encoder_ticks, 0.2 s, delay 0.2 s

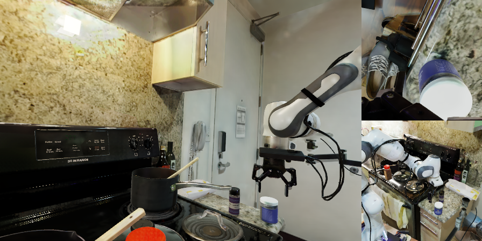R joints -16 -15 -21 -146 -6 133 50, 345 -263 124, 1 1 -100, 99 16 1, 87. Camera 343 525 360, 46 -89 3, -89 -46 5
1861,1880,1806,387,1979,3557,2613,87

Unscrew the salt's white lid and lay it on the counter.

1855,1953,1781,448,2000,3565,2595,87
